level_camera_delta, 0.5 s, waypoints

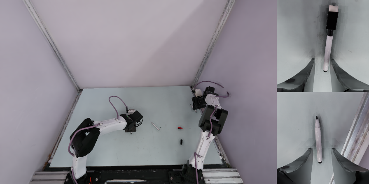R 460 842 574, -13 88 45, 97 2 25, 34. L -89 846 388, -7 90 44, 100 6 3, 25. Camera 864, -3 74 68, 100 3 0

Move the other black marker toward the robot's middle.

R494508506502496500501 L481441477521501495509
